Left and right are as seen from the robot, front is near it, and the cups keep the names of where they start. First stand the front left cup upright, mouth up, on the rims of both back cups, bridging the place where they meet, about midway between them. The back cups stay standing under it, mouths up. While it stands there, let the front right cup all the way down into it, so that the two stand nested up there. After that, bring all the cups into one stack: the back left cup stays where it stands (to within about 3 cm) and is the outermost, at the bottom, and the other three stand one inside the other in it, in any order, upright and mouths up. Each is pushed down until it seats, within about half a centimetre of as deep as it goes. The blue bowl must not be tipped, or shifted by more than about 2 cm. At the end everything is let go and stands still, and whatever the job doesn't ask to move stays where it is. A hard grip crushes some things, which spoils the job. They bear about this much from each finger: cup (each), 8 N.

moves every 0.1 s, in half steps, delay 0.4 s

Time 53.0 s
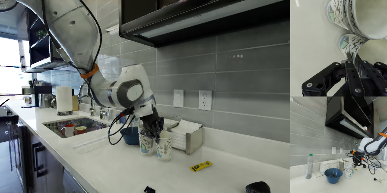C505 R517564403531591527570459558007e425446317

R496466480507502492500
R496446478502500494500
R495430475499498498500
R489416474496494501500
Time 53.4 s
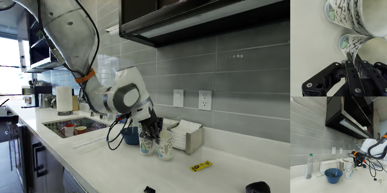C505 R517564401537588531567452556007e424446317

R485406474493492504500
R482392482492490506500
R485386489492490506500
R485382495492492506500
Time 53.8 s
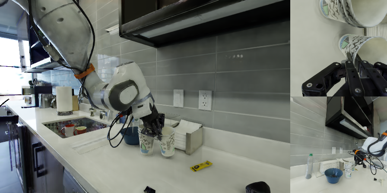C505 R519558399538587532567450555007e420445315

R484384499491492508500
R471394512491492508500
R461402526493490508500
R447434544493490508500
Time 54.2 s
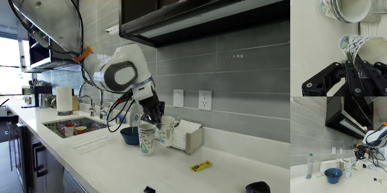C505 R518543397535589531566454559007e410443312

R437464554493492508500
R437488554493494508500
R452498542496498507500
R462502534494500505500
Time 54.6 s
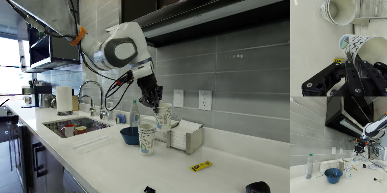C505 R513526400530591528565459564007e403442310

R470502529494500505500
R475502526494500505500
R480502523495502503500
R485502521
